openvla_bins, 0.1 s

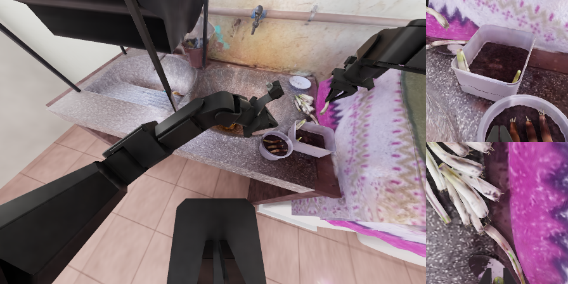R 438 -161 448, 4 46 89, 91 35 -22, 7. L 182 -52 358, 93 20 32, -2 87 -50, 1. Base. Camera 398, 0 -50 -87

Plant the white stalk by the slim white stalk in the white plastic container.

126 133 122 138 128 119 17 128 128 128 128 128 128 7 128 128 128
